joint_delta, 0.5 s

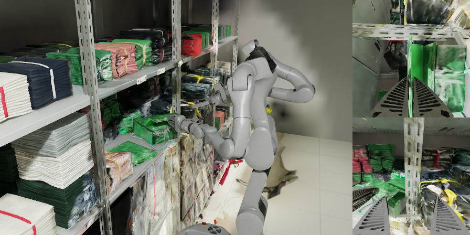R joints -142 5 8 -167 4 -24 6, 361 -264 227, 94 -2 -35, -2 -100 0, 119. L joints 81 30 46 -119 78 19 -4, 493 -96 162, 84 -54 -8, -6 4 -100, 10. Camera -263 1664 870, 35 -87 -34, -93 -37 0

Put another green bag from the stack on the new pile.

L500499499498504506500490
